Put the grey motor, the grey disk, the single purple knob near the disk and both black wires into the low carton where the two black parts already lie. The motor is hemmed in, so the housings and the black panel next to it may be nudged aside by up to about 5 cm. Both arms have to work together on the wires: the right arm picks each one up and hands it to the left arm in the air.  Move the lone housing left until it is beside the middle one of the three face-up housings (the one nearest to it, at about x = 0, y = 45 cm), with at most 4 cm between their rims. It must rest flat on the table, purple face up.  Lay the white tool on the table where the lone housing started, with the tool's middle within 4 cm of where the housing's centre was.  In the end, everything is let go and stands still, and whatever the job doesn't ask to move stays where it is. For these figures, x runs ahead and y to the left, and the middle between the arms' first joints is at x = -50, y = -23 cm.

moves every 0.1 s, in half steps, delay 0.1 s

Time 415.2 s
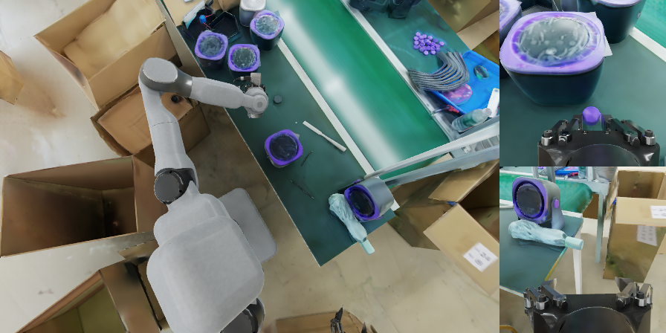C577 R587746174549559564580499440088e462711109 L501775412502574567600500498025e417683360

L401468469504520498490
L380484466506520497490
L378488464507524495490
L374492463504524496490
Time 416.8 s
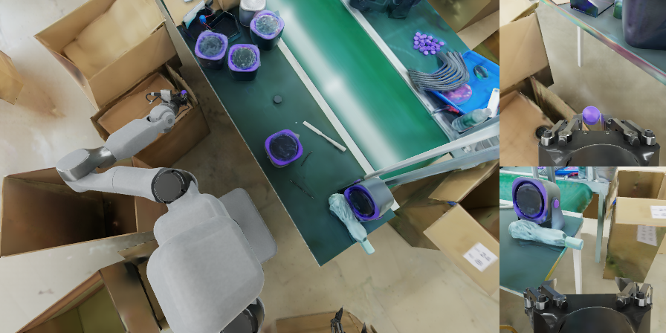C577 R587746174549559564580499440088e462711109 L412793410506568573600499493025e356707290

L401590537494466500490
L400590536496466502490
L400590536496466502490
L405596533494470500490
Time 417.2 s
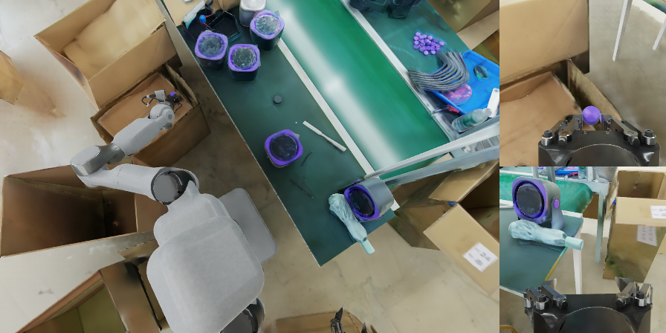C577 R587746174549559564580499440088e462711109 L393810417489571570599499517025e360718296

L411596532494472500490
L421606528494478500490e541568532
L430612526497484500490e548570533
L434620521497486500490
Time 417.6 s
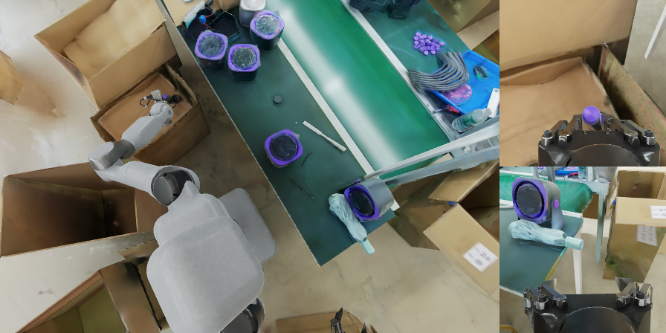C577 R587746174549559564580499440088e462711109 L377830424478573565594499533025e367730303

L436622517494488500490
L446608518497492500490
L448596515497492500490
L461568507496494502490
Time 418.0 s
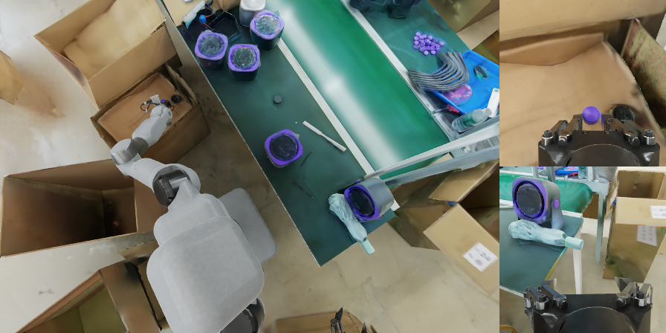C577 R587746174549559564580499440088e462711109 L366853428475574562592499539025e378742311

L473542505
L487518505
L494506500
hold
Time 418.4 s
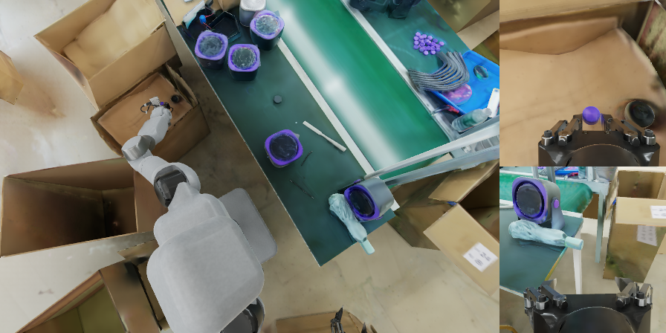C577 R587746174549559564580499440088e462711109 L362861429473575560591500541025e386747315

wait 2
L499504501
L499508501
L500510500
L499510499
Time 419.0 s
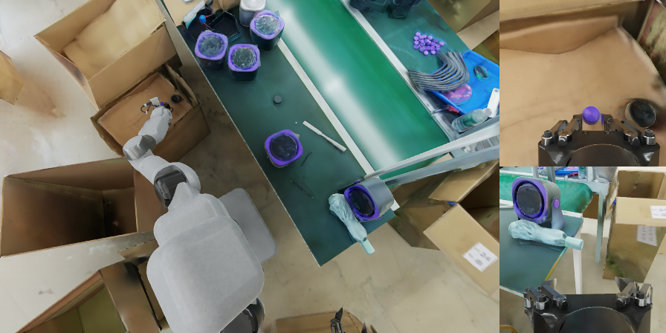C577 R587746174549559564580499440088e462711109 L362861429473575560591500541025e387747316

L499512499
L498510496
L500510497
L500512497
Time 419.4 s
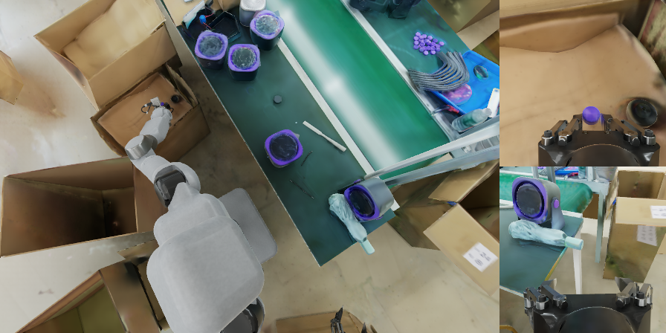C577 R587746174549559564580499440088e462711109 L362863429473575560591500541025e388748317

L500514497
L498514496
L500512497
L500512497
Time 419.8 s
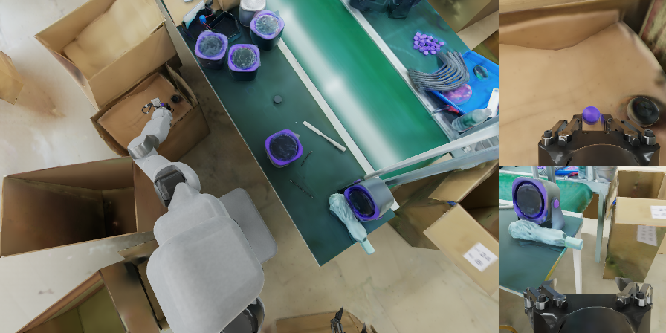C577 R587746174549559564580499440088e462711109 L362865430473575561591500541025e390749318

L500500500
L500500500500500500490
hold
hold
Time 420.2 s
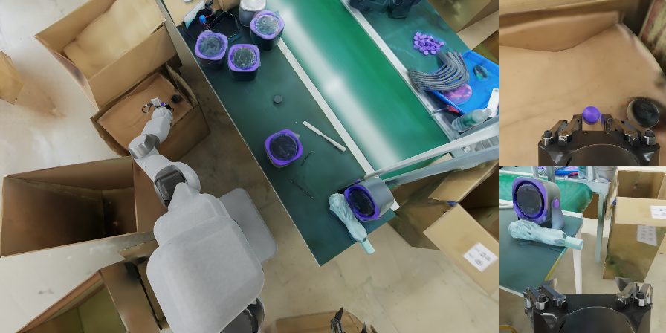C577 R587746174549559564580499440088e462711109 L362864430473574561591500541025e391749318

L500504497
L500502497499500499516
L500498497497500497516
L500498497499500499513
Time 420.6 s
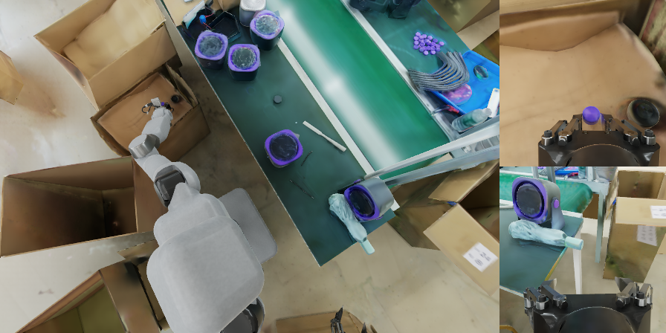C577 R587746174549559564580499440088e462711109 L361864430473575561591500541030e391749318

L506498503
hold
hold
hold
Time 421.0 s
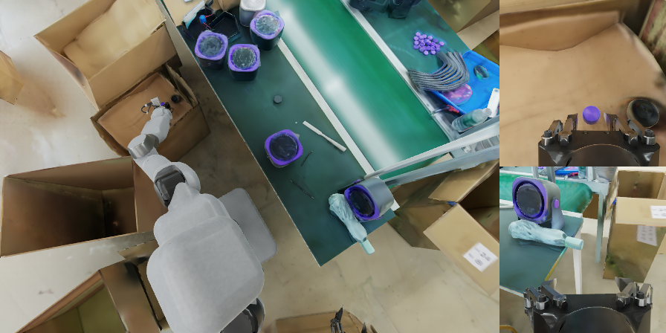C577 R587746174549559564580499440088e462711109 L362864430473575561591500540039e389748318

L504488496
L508474491
L520442484
L533418479
L550394478
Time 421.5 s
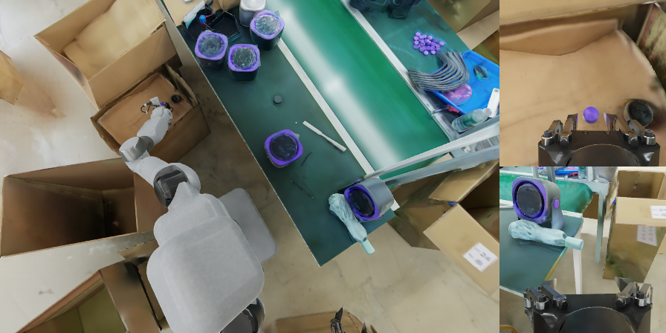C577 R587746174549559564580499440088e462711109 L363857427472575560591501542039e382744313

L563382476
L570378477
L573380477501506499500
L582388472501516499500e462460452
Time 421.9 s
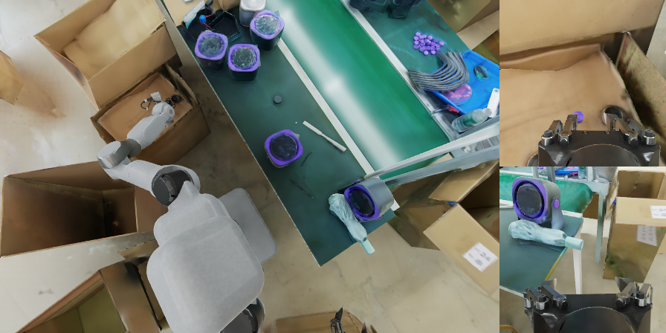C577 R587746174549559564580499440088e462711109 L374834422472575560591501541039e369733304

L589396468504522498500e467462451
L596406463507528498500
L603412461506536500500
L606416456506538500500
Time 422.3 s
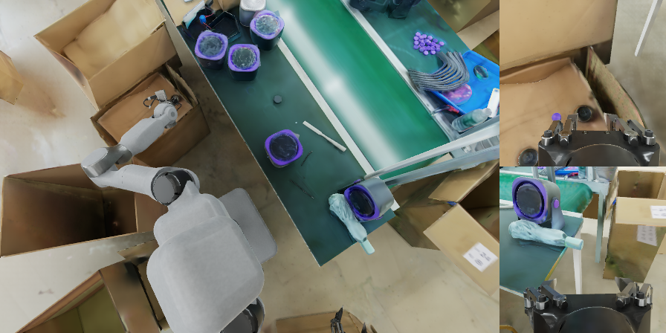C577 R587746174549559564580499440088e462711109 L392814415483574566597499526039e362724295

L606414456507538501500
L607416454506538500500
L606416456507538498500
L603416456508538500500
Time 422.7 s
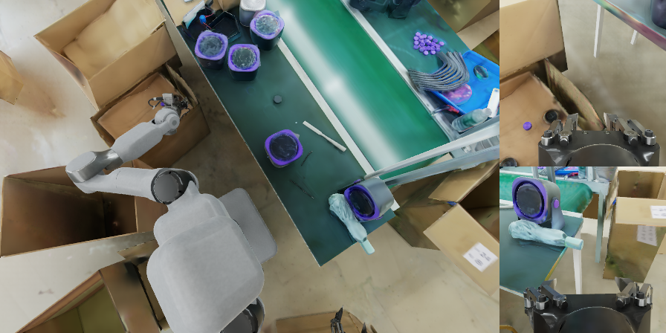C577 R587746174549559564580499440088e462711109 L412798406501571571600499499039e358713289

L603418453507538501500
L604418454506538500500
L606416456506538500500
L607428463504536501500
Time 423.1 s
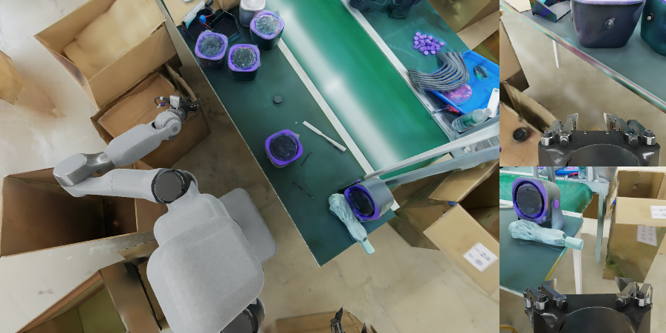C577 R587746174549559564580499440088e462711109 L433782397521568571596499473039e355704286

L615440469504536501500
L627462480501534501527
L633478488499532504527
L640488495496532504518e534482629
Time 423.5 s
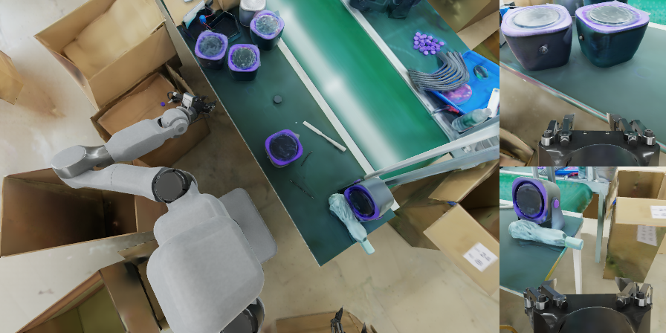C577 R587746174549559564580499440088e462711109 L455772391536567564587501451055e357700295

L642490499497532503500e547474638
L633498503497532506500
L633500503495530506500
L637496504496530504500
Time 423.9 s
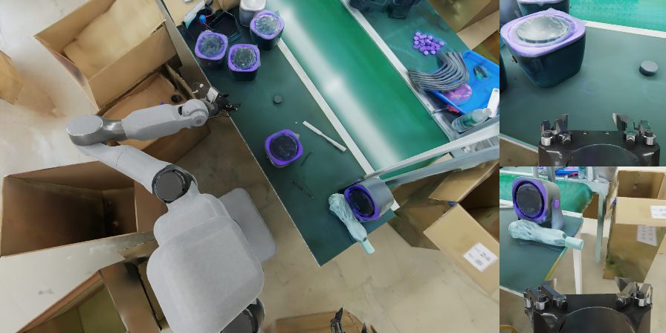C577 R587746174549559564580499440088e462711109 L483771390547571553574501432065e367697321

L637496504496530504500
L630502503496528504500e600466605
L628504506496528504500
L604514508496522504500
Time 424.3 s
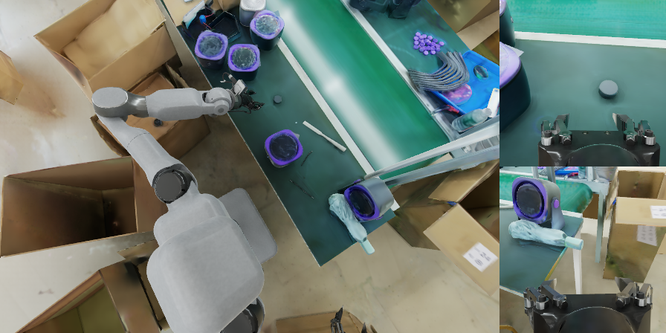C577 R587746174549559564580499440088e462711109 L511771390555574539558500418065e384693343

L583520516499514504500
L549522515499506501500
L526520510
L506514505
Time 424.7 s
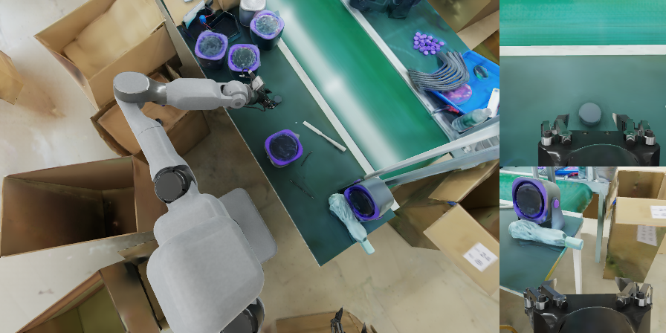C577 R587746174549559564580499440088e462711109 L526774393557575533550500413065e399689353

L503506500
hold
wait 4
L506510500
L510518501
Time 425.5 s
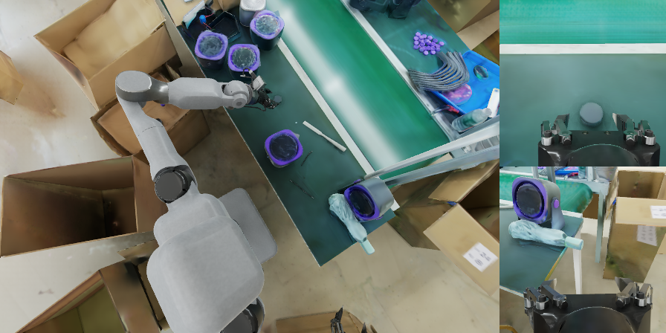C577 R587746174549559564580499440088e462711109 L526775393557575533550500413065e401689354

L511526502
L513528506
L510520507
L506512505
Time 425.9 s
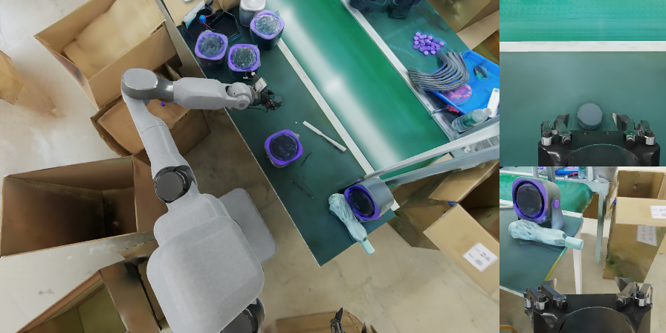C577 R587746174549559564580499440088e462711109 L529779394557575533550500413065e404689356

L503506503
hold
hold
hold
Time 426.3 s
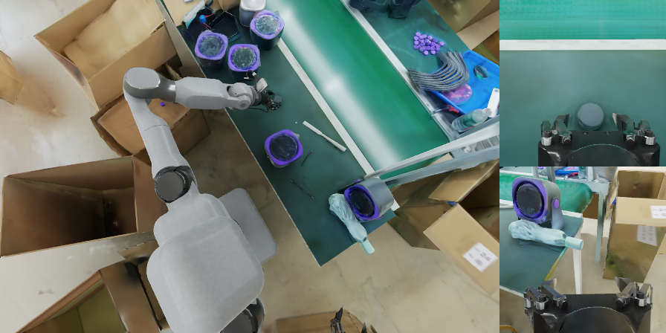C577 R587746174549559564580499440088e462711109 L529781395557575533550500413065e406688357

hold
L500500500500500500460
L500500500500500500460
L500500500500500500460
L500500500500500500464
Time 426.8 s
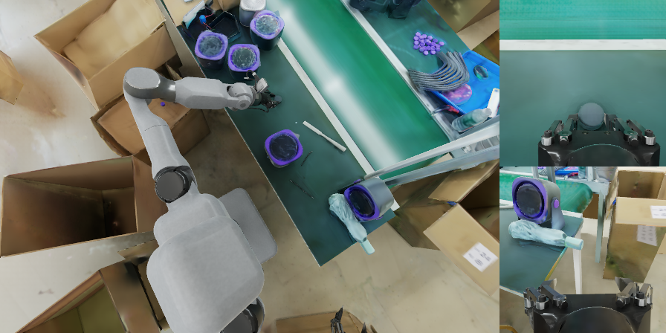C577 R587746174549559564580499440088e462711109 L529781395557575533550500413037e406688357

L500500500500500500464
L500500500500500500464
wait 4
L496488499
L493476496
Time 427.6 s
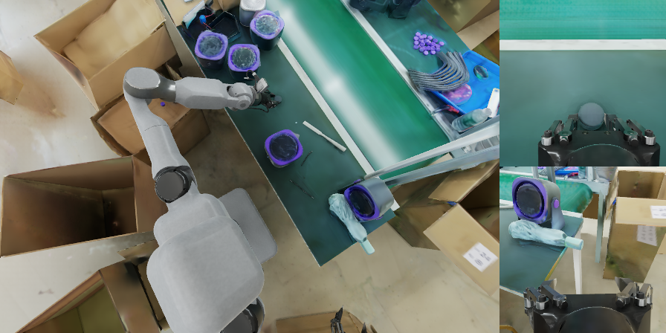C577 R587746174549559564580499440088e462711109 L529781394557575533550500413037e405689356

L471456496501496499490
L452448494503492497490
L420454492504486496490
L399462489504480496490
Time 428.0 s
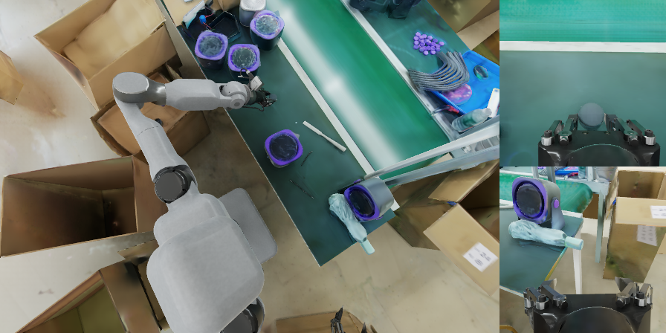C577 R587746174549559564580499440088e462711109 L521774394556575536554501416037e395690351

L381476491504476496490
L377482493505474494490
L370488495507474495490
L369490492506474497490
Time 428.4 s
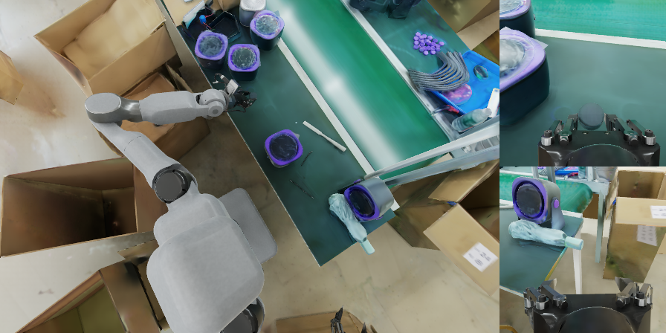C577 R587746174549559564580499440088e462711109 L497769393551572548568501426037e375694334

L371490493504472496490e427484387
L371488496505472494490e437474385
L365492496506474497490
L367492495506472497490
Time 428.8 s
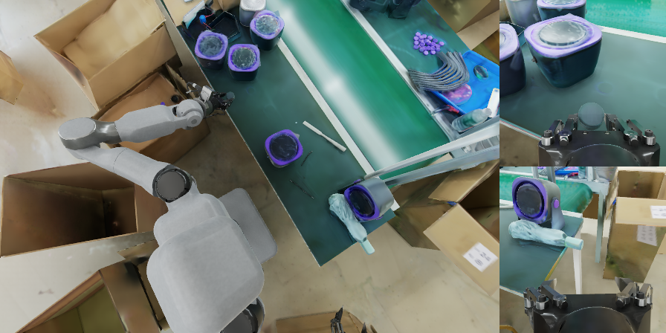C577 R587746174549559564580499440088e462711109 L470768392542568560581501441037e361693311

L371502502506472497490
L376514503503472497490
L379536514500472500490
L384552524499470501490
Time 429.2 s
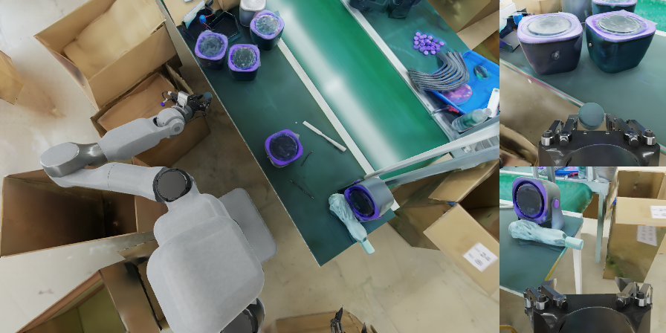C577 R587746174549559564580499440088e462711109 L445769393531565569591500458037e355691290

L388568531496470502490
L388574536494470500490e499536489
L389576539494470500490e501542496
L390576538497470500490
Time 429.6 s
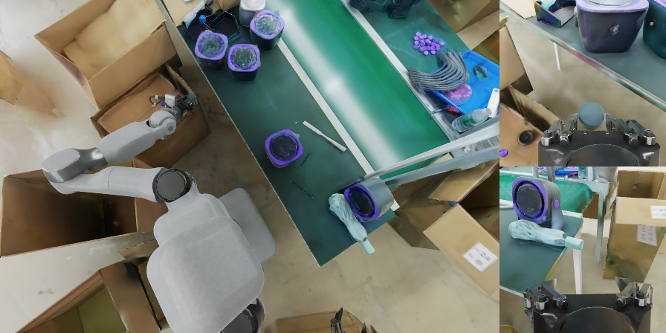C577 R587746174549559564580499440088e462711109 L424782399517567572597500477037e354694287

L391576536497470500490
L393578535496470502490
L393576537496470502490
L393576537496470502490
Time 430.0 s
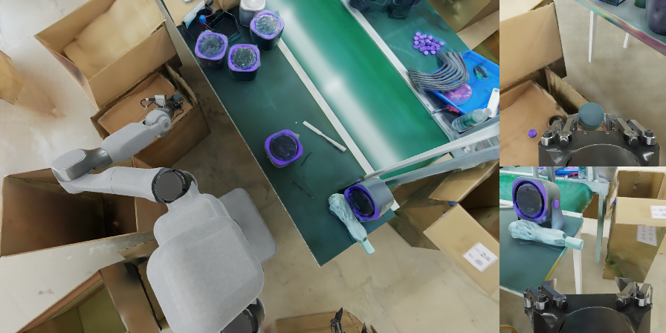C577 R587746174549559564580499440088e462711109 L403797406502569572600500498037e355702289

L393574537496470502490
L393574537497470500490
L394576536497470500490
L395580534494472500490
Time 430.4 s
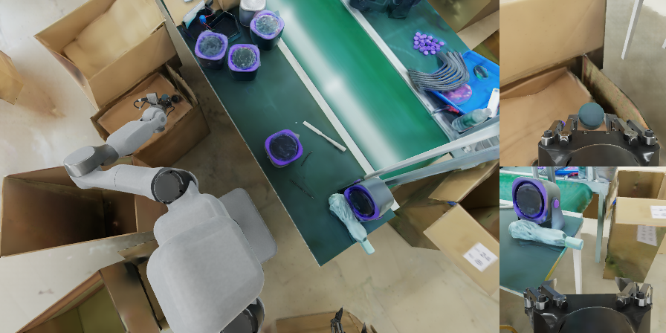C577 R587746174549559564580499440088e462711109 L382812414487571569598500519037e358712294

L407586534496476502490
L412592531497478500490
L423606522496480499490
L429610519497482500490
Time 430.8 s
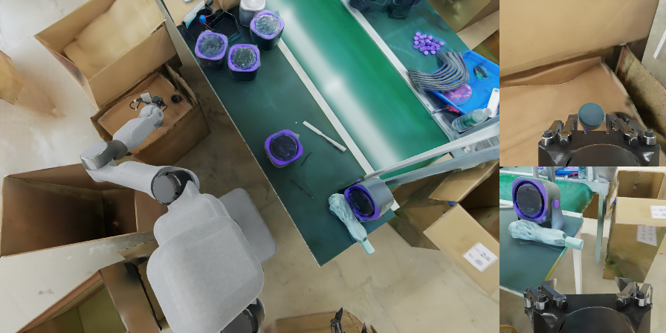C577 R587746174549559564580499440088e462711109 L364830420476573564594500535037e364724302

L438610517497486500490e560584538
L441608517497486500490
L455594511496488499490
L465580506497490500490
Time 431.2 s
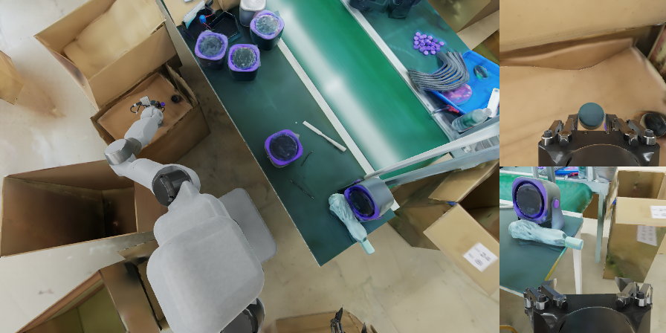C577 R587746174549559564580499440088e462711109 L353851424471574560590500543037e375738309

L479554505
L492538500
L497524497
L498518496
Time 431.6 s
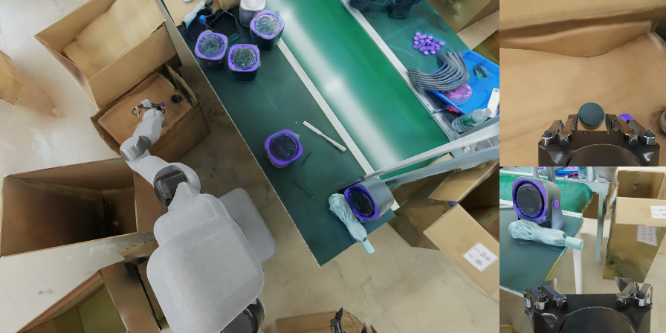C577 R587746174549559564580499440088e462711109 L349861425469575559589501546037e384746315

L500510497
L503506497
L503504497500500500515
L503502497499500499515
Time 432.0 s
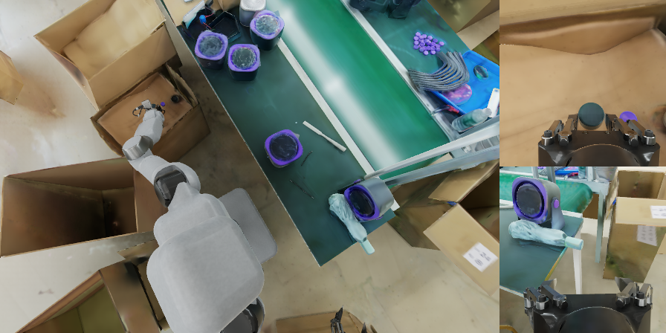C577 R587746174549559564580499440088e462711109 L349862425469575559589501546037e386747316

L503502497499502499514
hold
hold
hold
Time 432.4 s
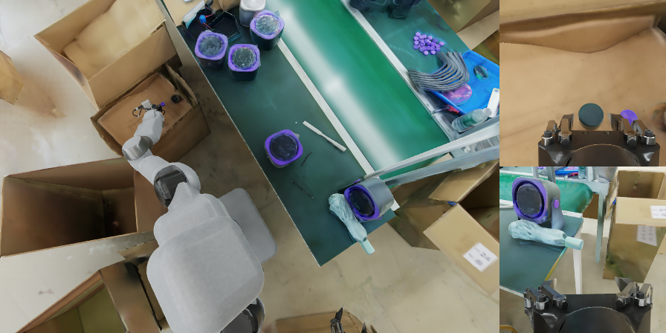C577 R587746174549559564580499440088e462711109 L349863425469575559589501546051e385746315

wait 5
L504488496
L507476493
L520446484
L534422477
L553398478
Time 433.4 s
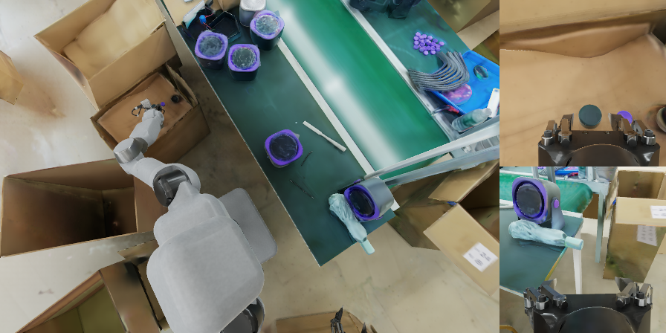C577 R587746174549559564580499440088e462711109 L351855422468575558588501547051e378741310

L564386477
L573382483
L576382488e463456461
L577384502503506500500e475464471
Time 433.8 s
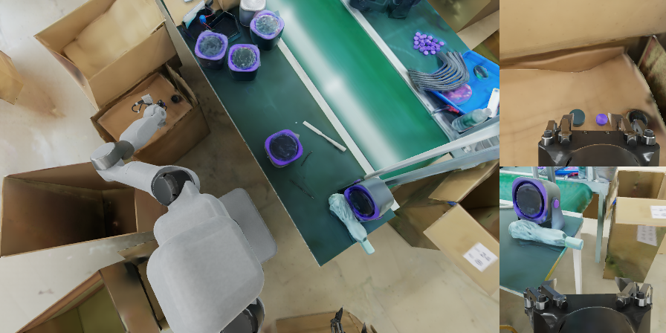C577 R587746174549559564580499440088e462711109 L362833417468575558589501546051e366728302

L574384514506510500500
L575384525507512501500
L574384535509514502500
L575386542508516500500
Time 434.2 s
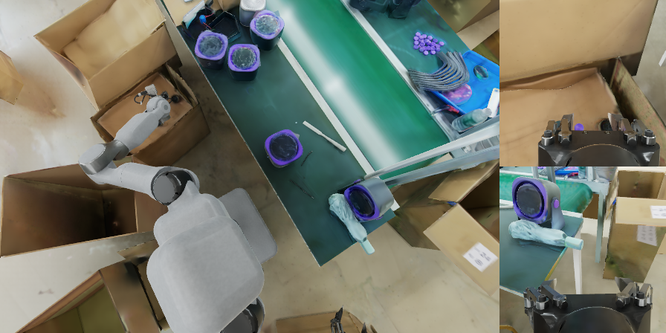C577 R587746174549559564580499440088e462711109 L376810420471573562591501541051e362721299

L571388541507514501500
L568386541509514502500
L573384542509516502500
L570386539507514501500
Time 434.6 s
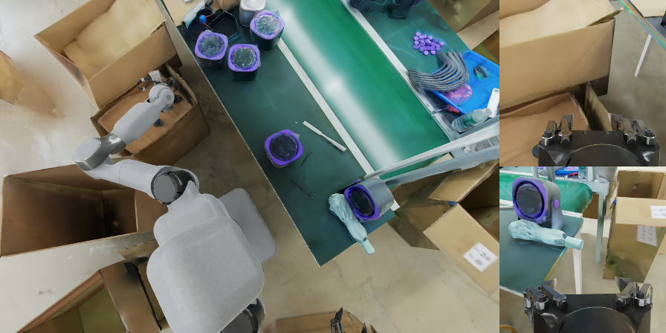C577 R587746174549559564580499440088e462711109 L390788428477569569595501531051e361716303

L571386541507514501500
L571390544507514501500
L573394545507514501500
L584414553504514501524
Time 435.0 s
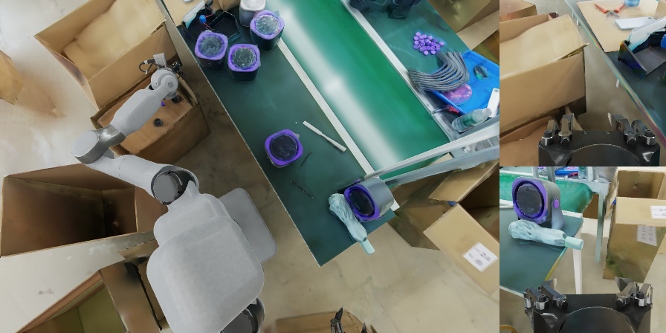C577 R587746174549559564580499440088e462711109 L404766436484566574598501521051e363711310

L592432560500514500524
L601452568496512499517e544450594
L601464573496510499500e555442599
L603472577494512500500
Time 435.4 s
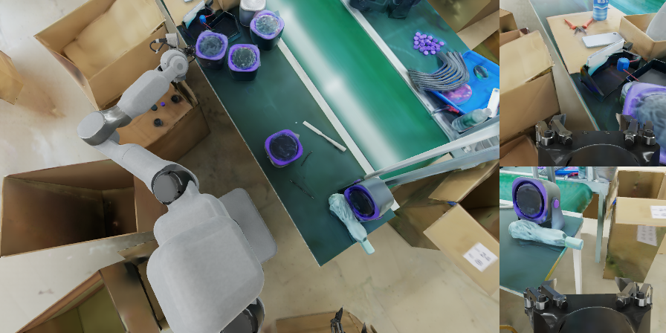C577 R587746174549559564580499440088e462711109 L424753448492566574599500511075e371705326

L601474576492512500500
L591476570493510499500
L581478563496508499500
L550488543496504502500
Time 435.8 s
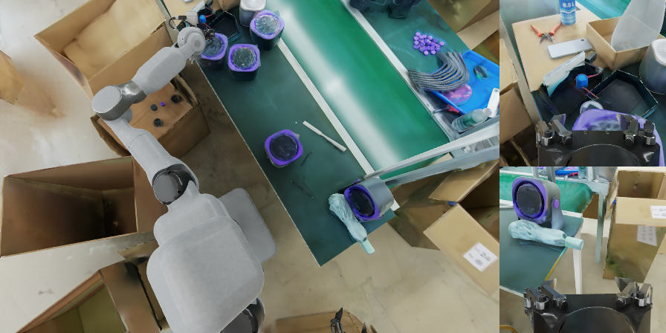C577 R587746174549559564580499440088e462711109 L445748462499570572600500502075e384696343

L532492527497502500500
L512498514
L500500506
hold
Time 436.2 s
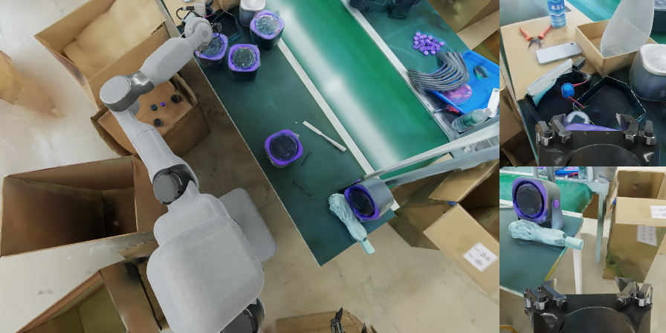C577 R587746174549559564580499440088e462711109 L451746467500571571600501500075e391693348

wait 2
L494514513496498499500
L490526526492496500500
L477544546487492502500
L472556561486490501500
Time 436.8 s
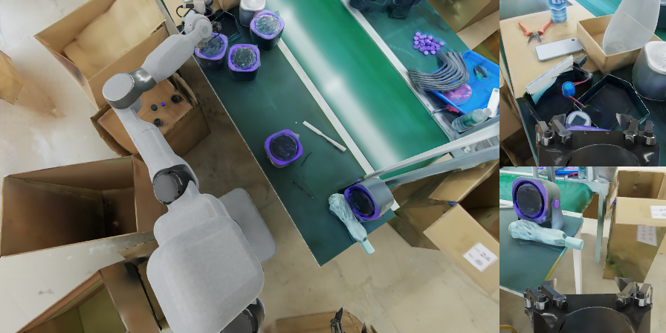C577 R587746174549559564580499440088e462711109 L450750471500574567600500501075e395691351

L462560563485490502500
L460560558483490501500
L468560544483492501500
L473560530483494504500
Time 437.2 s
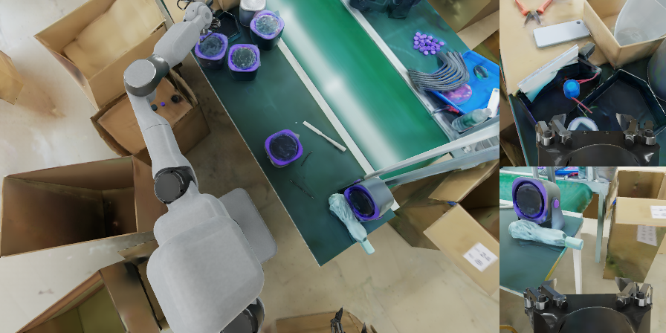C577 R587746174549559564580499440088e462711109 L447762482498582558600498505075e410686358

L480552516487496505500
L482538511492496503500
L487524505
L485508505
